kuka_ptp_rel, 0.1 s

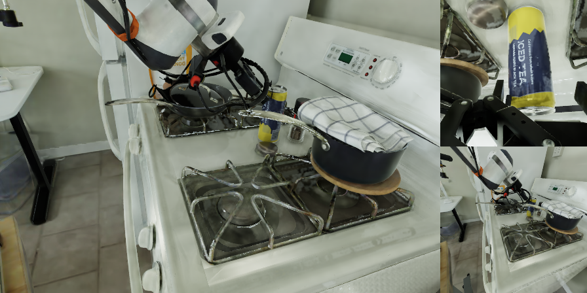R joints 3 14 7 -115 -69 147 100, 704 53 130, 60 -40 -70, 58 81 3, 79. Camera 229 -367 366, 54 65 -54, 79 -61 5

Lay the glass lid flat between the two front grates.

PTP_REL {A1 -0.39, A2 -0.29, A3 1.57, A4 1.12, A5 6.92, A6 -2.01, A7 -4.58}
GRIP(78.1)
